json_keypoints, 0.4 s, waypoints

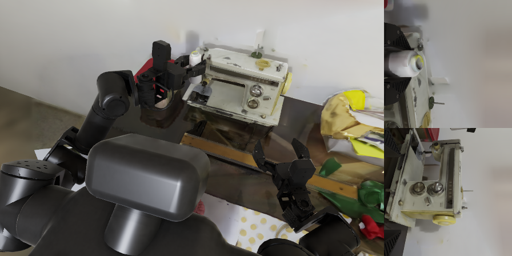R 474 -224 183, 93 34 -8, 35 -94 0, 108. L 616 81 315, 93 -30 -21, -30 -95 0, 41. Camera -70 -112 822, 61 19 -77, 30 -95 0
{"right": {"points": [361.9, -265.5, 192.8, 451.9, -164.1, 182.9, 496.2, -284.0, 182.8]}, "left": {"points": [504.6, 117.0, 340.2, 607.0, 52.2, 314.7, 625.6, 110.4, 314.8]}}

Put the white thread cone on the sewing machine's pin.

{"left": {"points": [582.8, 22.8, 420.8, 687.9, -30.5, 395.7, 695.4, -11.9, 395.8]}}
